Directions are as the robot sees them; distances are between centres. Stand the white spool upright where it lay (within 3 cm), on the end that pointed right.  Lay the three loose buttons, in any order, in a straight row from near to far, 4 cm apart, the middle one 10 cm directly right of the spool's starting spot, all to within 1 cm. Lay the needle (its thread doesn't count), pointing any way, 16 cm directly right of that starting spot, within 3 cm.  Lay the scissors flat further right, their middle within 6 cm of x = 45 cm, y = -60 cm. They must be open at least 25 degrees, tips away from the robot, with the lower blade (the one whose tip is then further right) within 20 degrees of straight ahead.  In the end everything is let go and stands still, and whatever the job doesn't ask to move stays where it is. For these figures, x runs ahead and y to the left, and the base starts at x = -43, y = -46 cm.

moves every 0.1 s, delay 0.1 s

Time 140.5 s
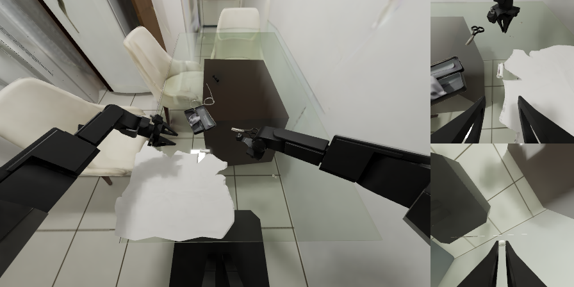C559 R549649321500600500555499584010e608566282 L461620328584554496496500400044e397566270

R492468498500501501500
R489455501502502502500
R480458505504511503500
R472468503503521503500e492500507
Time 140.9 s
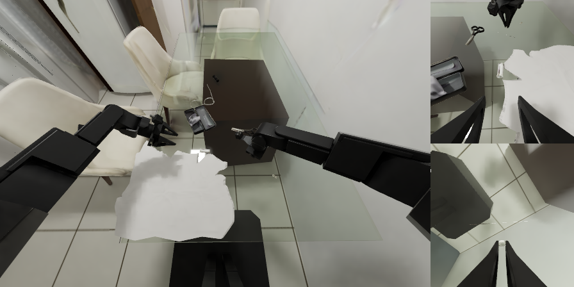C559 R547640320503600498560500580010e608565282 L461620328584554496496500400044e397566270

R463478497501523503500e481505511
R455480495501519502500
R453479496502520503500
R457481496502522503500
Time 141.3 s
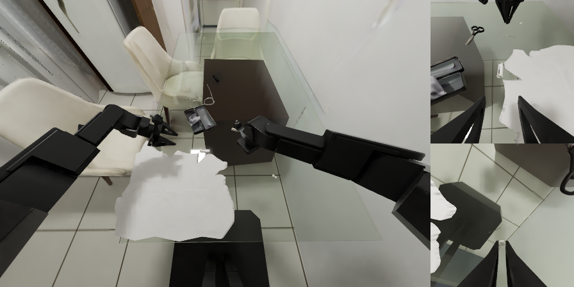C559 R537632320503600499586498552010e602567285 L461620328584554496496500400044e397566270

R458481496501522504500e467502517
R458484493500522504500e464498520
R465484497502519501500
R467483500502519502500
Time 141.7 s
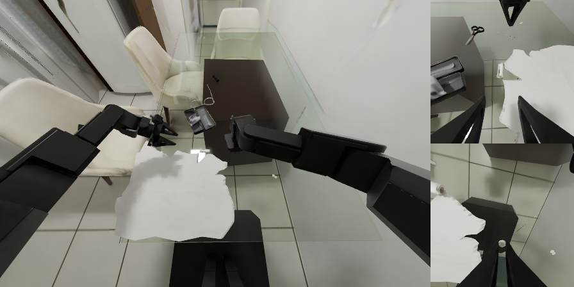C559 R524628319502600499599498517010e589569291 L461620328584554496496500400044e397566270

R476493498500511502500
R484500501501503501500e485493511
R495501503e494491509
R499497505
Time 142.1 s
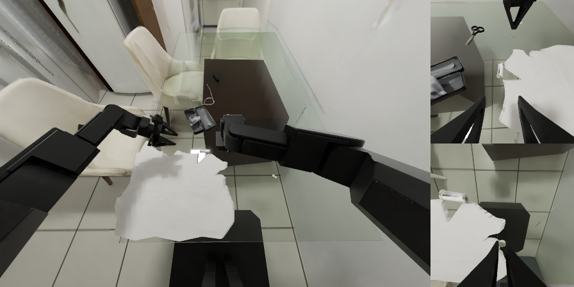C559 R516626317499600498600501502010e581569294 L461620328584554496496500400044e397566270

R497497503
R497497502
R497497502
R497497502
R497497502
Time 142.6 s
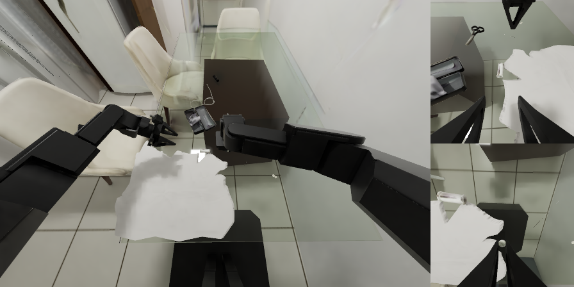C559 R516626318500600499600500502010e580568295 L461620328584554496496500400044e397566270

R499498502
R499498502
R500498502
hold
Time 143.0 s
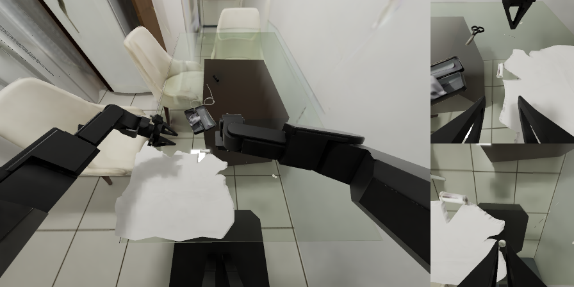C559 R515625318500600500600500502010e580568295 L461620328584554496496500400044e397566270

hold
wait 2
R499508499500505500500
R498516499500510500500
R496524496499514500500
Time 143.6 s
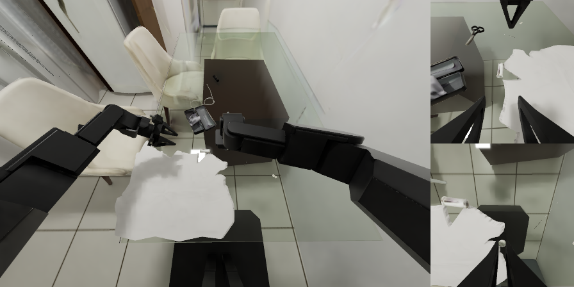C559 R515625320500600502600500498010e579569295 L461620328584554496496500400044e397566270

R497532489497516499500e486522486
R498531489497515499500e487520486
R498525493498513500500
R499524492497510500500
